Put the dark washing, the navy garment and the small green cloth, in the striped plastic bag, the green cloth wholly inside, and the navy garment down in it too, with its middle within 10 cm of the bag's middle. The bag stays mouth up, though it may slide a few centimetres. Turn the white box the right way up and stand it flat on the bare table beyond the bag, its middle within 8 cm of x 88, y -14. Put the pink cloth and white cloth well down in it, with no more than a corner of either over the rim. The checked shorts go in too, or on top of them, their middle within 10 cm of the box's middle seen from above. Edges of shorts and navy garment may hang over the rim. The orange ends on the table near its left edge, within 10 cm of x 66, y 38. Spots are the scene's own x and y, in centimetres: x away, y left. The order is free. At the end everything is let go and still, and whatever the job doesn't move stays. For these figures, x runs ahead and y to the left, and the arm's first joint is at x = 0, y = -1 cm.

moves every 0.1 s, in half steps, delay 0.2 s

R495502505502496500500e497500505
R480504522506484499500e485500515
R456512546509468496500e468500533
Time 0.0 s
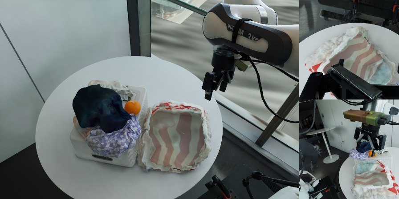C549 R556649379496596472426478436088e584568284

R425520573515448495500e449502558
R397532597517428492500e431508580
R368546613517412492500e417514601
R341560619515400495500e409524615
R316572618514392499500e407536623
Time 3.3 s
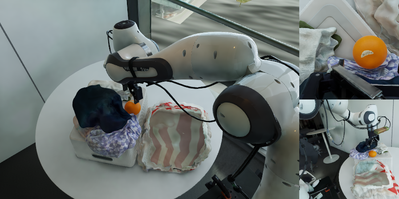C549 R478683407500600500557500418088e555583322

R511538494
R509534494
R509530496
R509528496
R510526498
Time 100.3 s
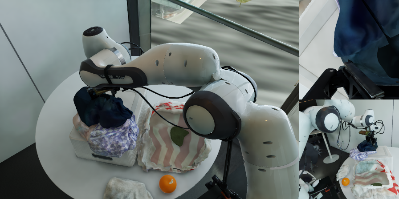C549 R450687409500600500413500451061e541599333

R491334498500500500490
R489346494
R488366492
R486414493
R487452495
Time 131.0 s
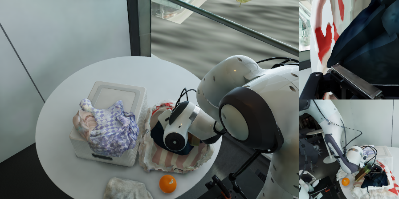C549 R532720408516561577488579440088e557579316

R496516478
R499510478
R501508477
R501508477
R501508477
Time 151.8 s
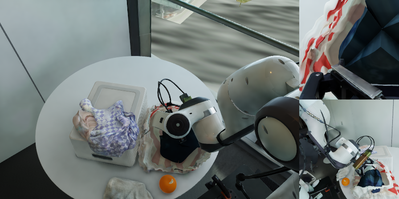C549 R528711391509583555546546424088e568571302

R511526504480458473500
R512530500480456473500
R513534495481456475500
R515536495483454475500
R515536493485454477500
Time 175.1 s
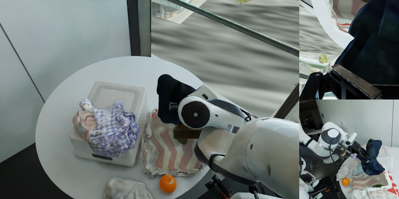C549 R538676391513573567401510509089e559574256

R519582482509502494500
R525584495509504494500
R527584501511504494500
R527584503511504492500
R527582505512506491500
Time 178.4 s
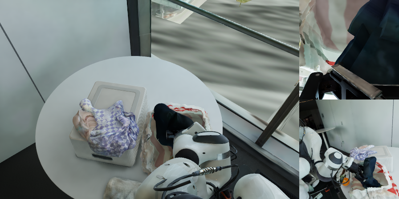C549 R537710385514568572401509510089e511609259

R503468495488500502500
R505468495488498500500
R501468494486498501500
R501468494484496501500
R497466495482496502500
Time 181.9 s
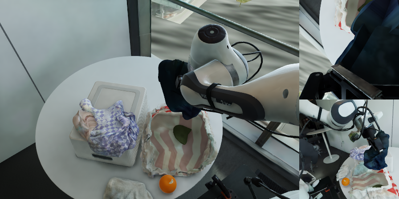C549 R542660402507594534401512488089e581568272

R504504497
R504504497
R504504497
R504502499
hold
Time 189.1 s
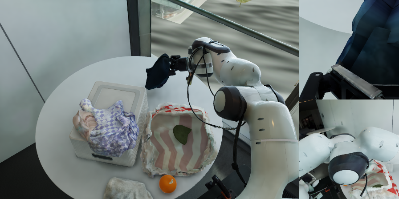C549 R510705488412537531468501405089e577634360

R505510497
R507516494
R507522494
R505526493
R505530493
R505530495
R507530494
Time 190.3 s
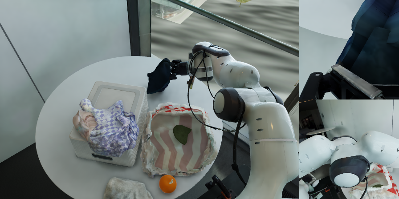C549 R512713487413538530467500405089e577637361

R511528502
R513530501
R512532500
R512534500
R514538499
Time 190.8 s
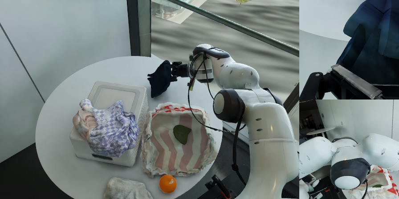C549 R514716487412538530467500405089e578639361

R514538499
R518538496
R520540496502500498500
R520540496
R523544493501500494500
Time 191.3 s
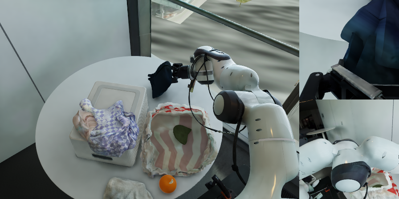C549 R514718487412537530467499405089e578641361

R525550493501500494500
R529554490500498492500
R532560487500498492500
R534564487500498490500
R534570485500498488500
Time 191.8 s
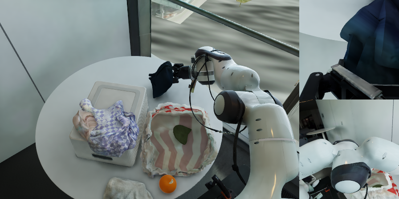C549 R516718487412537530467499406089e579641361

R534574485499498484500
R535580483498498482500
R535582481498498480500
R530582479496498480500
R529582480496498480500
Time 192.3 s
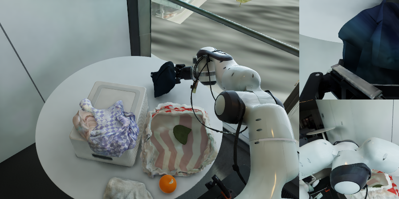C549 R519720487413538531467499406089e579641361

R530584477496498478500
R530588477495498476500
R532590477495498475500
R530588477495498475500
R530588477495498476500
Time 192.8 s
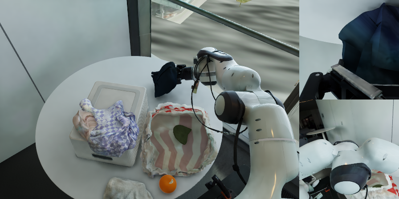C549 R520721487413539531466499406089e580641361

R530586477495498476500
R530586477495498476500
R528586478495498476500
R528586478495498476500
R528586478496498478500
R528586478496498478500
R528586478496498478500
R528586478496498478500
R528586478496498478500
R528586478496498478500
R536586476496498478500
R543586473496498478500
R551586471496498478500
R557586468496498478500
R562586465496498478500
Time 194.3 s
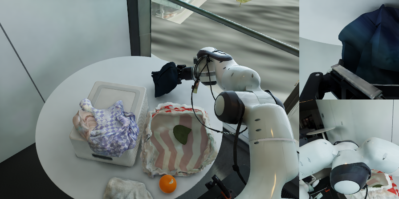C549 R520721487413540530467499406089e580641361

R566586462496498478500
R565586460496496478500
R563586458497496476500
R557584460497496476500
R551582459498496478500
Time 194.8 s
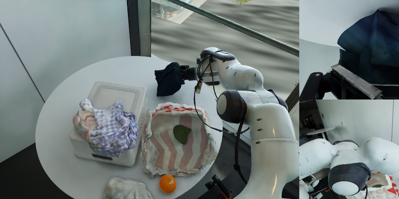C549 R525722486414541531466498406089e581640361

R549580459497496476500
R551578459497494476500
R549576459497494476500
R547570460498496478500
R542560465498496480500
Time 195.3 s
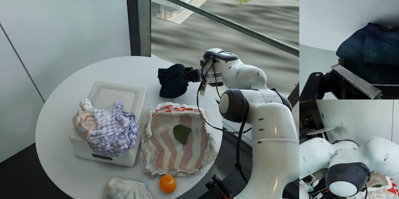C549 R531726484416545530466498406089e583639361

R533540473499498484500
R522524479500498488500
R521518481498498488500
R520516479498498488500
R520516479498498488500
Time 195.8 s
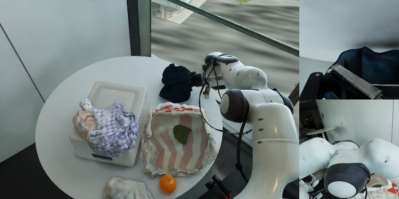C549 R537733481419551529466500406089e584639361

R520516479497498486500
R522516479497498486500
R520516479497498486500
R514512481496498489500
R510510481496498491500
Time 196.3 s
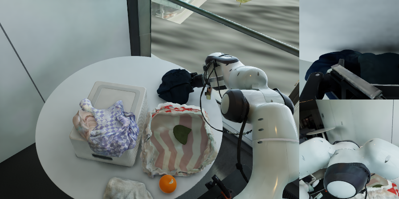C549 R539735480420553528467500406089e584638361

R509508482496498491500
R507508482496500493500
R507508482496500493500
R507508482496500493500
R505504485497500495500
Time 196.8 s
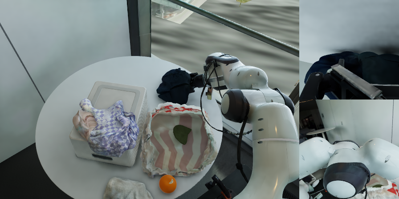C549 R540735480421554528467501406089e584638361

R502500489
R499498494
hold
hold
hold
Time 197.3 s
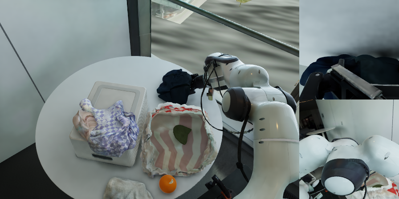C549 R541736478423557527468501405089e584635360

hold
R501500504
R501500504
R501502504
R501502504
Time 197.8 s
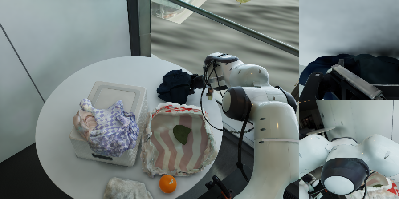C549 R541736477423557527467500405089e584635360

hold
hold
hold
hold
hold
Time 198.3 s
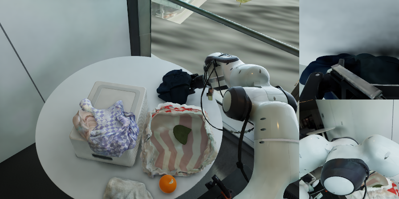C549 R541736477423557527467500406089e584635360

hold
hold
hold
hold
hold
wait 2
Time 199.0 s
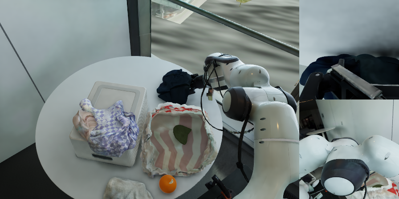C549 R541736478423557527467500406089e584635360

hold
hold
hold
hold
hold
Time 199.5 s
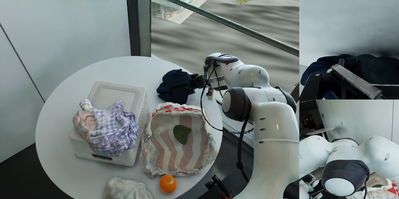C549 R541736478422557527467500406089e584636360

hold
R517500492499498494500
R536500486496498491500
R551500481495500487500
R563498479495500485500
R568494474495500485500
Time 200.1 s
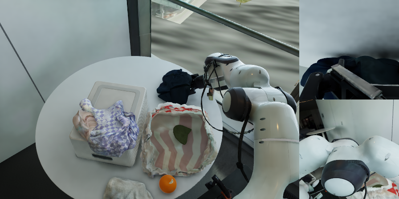C549 R543737478424559527468501405089e585636360

R569490467492500483500
R570488461492500483500
R569484457492500481500
R570480455490500482500
R572476452490500480500
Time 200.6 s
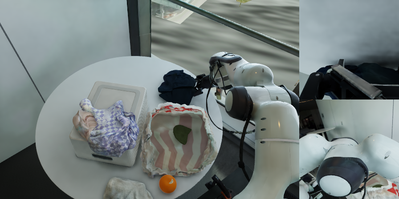C549 R555738476429566526467502405089e586633360

R572472452490500480500
R571470451490500480500
R569460449490500480500
R567454449489500478500
R554432454489500478500
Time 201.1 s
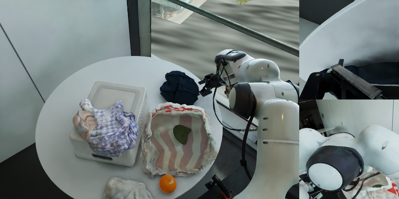C549 R568736473437575523468502405089e587626358

R539414459492500479500
R521398463492502481500
R509390465492502483500
R505392466493502485500
R505396466493502487500
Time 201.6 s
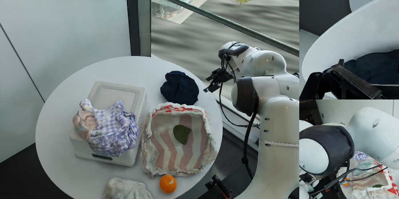C549 R576725470447582519468502405089e586617355

R506428468494502491500
R506458468495502495500
R506482470
R507496474
R505496476
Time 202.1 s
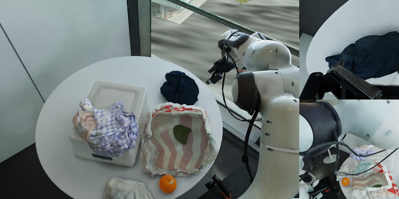C549 R576711469452586518468502405089e583608350

R504494481
R501490484
R500488488
R498490492
R499494496
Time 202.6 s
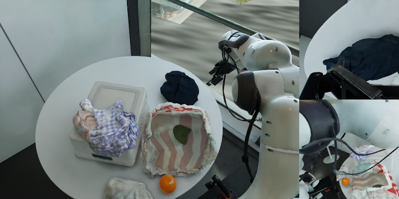C549 R577711467453587517467500405089e582607350

hold
hold
R499504504
R499504506
R499502506
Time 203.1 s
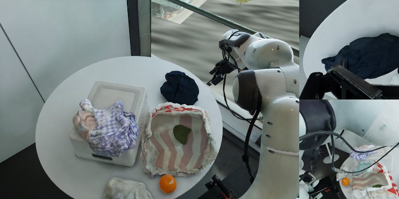C549 R577710465453587516467500406089e582605348

R499502506
R499502506
R499502506
R499502506
R499502506
R499502506
R499502506
R499502506
R501502506
R501502506
R501502506
R501502504
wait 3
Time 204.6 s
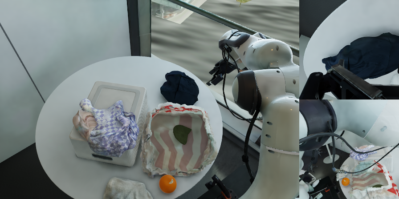C549 R577710466453586517467500405089e582605349

hold
R497502496493512506500
R494506491486526509500
R491510488476536513500
R490514482473542516500
R489514478469544517500
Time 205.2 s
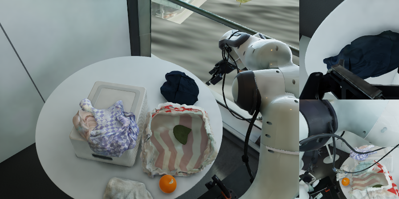C549 R576711466451585518460496408089e582606349

R488512474469546519500
R488510472467546519500
R488508470467546519500
R488508470467546519500
R485508468467546519500
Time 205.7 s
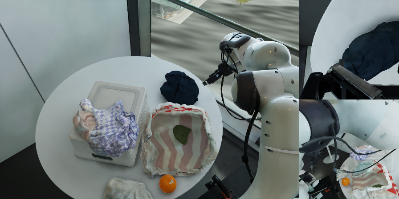C549 R574713465447583518438477425089e582607350

R485508468467546519500
R485506466467546517500
R485506466467546517500
R485504466467546517500
R485504466467546517500
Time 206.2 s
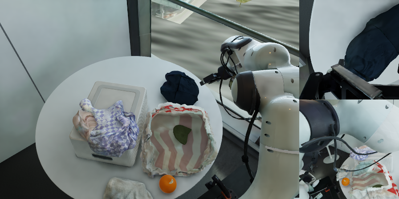C549 R572716463443580519426460447089e582607350

R485502468467546517500
R487500468469546517500
R487500466469548517500
R486500464468548515500
R484498462466548515500
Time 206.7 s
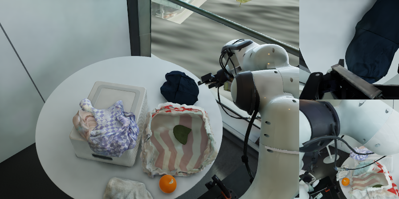C549 R570719462439576522421443476089e581607350

R487494466476534511500
R487492466476534511500
R489492466474536514500
R491492467478530511500
R489494468476532511500
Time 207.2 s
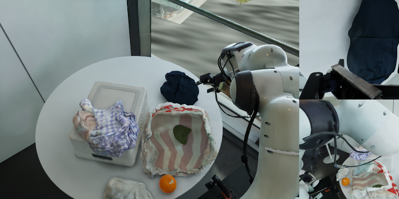C549 R568721460438574525424435503089e580605349

R487494468474536512500
R488492470478530511500
R490490471485520505500
R492488473490512502500
R495486475492508502500
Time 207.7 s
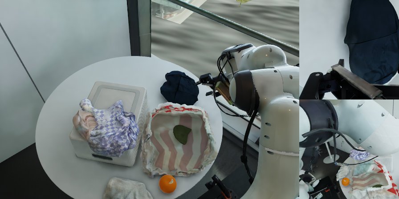C549 R566722458437573528431431524089e580604348

R495486476494506501500
R495486476494504501500
R496486478
R497490484
R498496490
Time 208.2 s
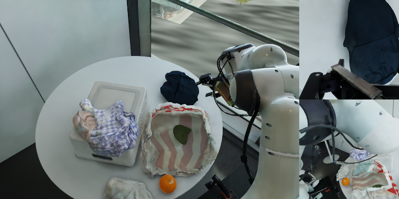C549 R566721457437573528433431528089e579603347

R501500494
R502504500
R502506502
R503506504
R503504504
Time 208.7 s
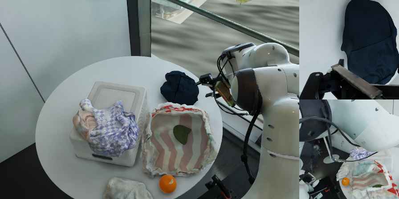C549 R565720455437573528433431529089e579601346

R503504504
R503504504
R501504504
R501504504
R501504504
R499504506
R499504506
R499504506
R501502504
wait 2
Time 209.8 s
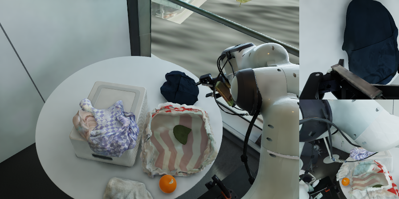C549 R566720455438573528433432529089e579601346

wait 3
R493514506
R486530513
R480546522
R475556528
R472560534
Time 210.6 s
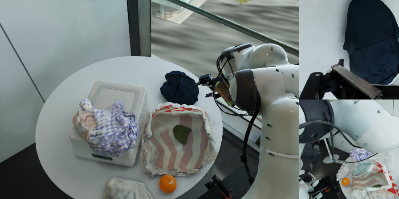C549 R565723456438573527432432529089e579603348

R473556536
R478540533
R476530533505506503500
R476520532505506503500
R475514530505506503500
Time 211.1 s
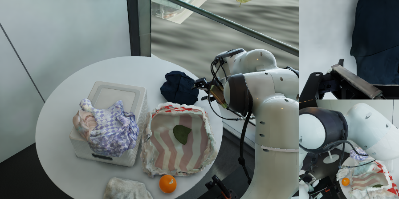C549 R561732459438574525432433529089e578611352

R475512526502506502500
R476508523502504502500
R476508521502504502500
R477508519505504503500
R479508517504504501500
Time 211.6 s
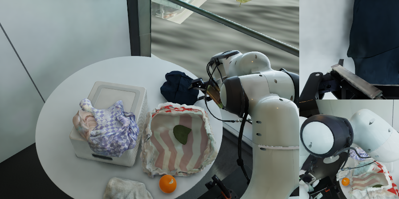C549 R558734462438574526432433529089e577614354

R481506516505506503500
R486504513503506504460
R490500512503506504460
R494500511502504502460
R494498509502504502460
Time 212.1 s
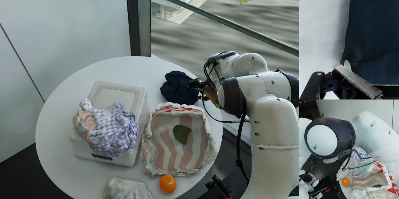C549 R555736463438574526432433529081e576615354

R496506503502504502460
R499514496500504502460
R498518492500504502460
R498520492500504500460
R498524488498504500461
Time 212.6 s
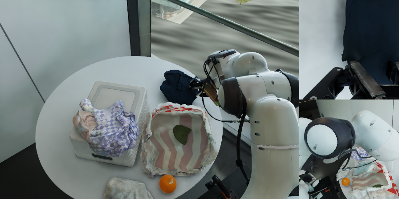C549 R555733466437573527432432528043e576615354

R497528486498502500470
R497526486498502500472
R498526488498502500473
R498526488498502500473
R498526488
R498526488
R498524488
R498524488
R498524488
R498524488
R498524488
R498524488
R498524488
R498524488
R498524488
R498524488
R497500486
R497476486
R497448486
R497422486
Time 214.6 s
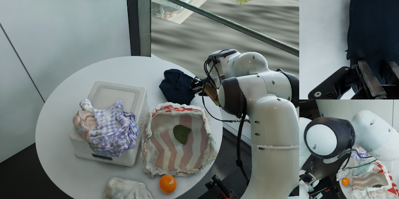C549 R555732466437573528433431528027e576615354

R499398484498500498474
R498380480500500498476
R495364475500498498476
R491356467498496498476
R487346456495494497490
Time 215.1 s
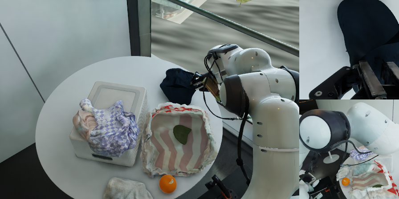C549 R555723467439574528432433529024e575609351

R483338446495492495490
R480334441495490495490
R476332435494490493490
R478332433494490493490
R478334433494490491490
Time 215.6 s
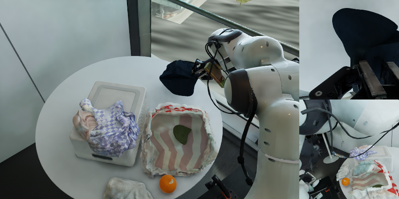C549 R553699464442577525428437527024e573597342

R480336433494490491490
R480338433494490491490
R481354437496490493490
R484368442497490495490
R489408455497494496490
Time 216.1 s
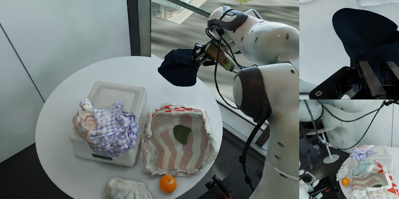C549 R549672457447583519421444525024e572585331

R495442466
R499468478
R500482482
R498484482
R499482484
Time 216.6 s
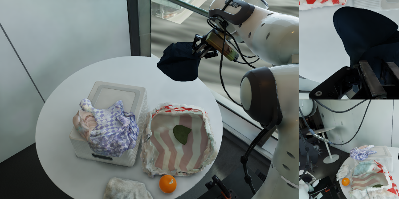C549 R548660453449584516419446523024e573581324

R497482486
R498484488
R498488490
R500494492
R501498496
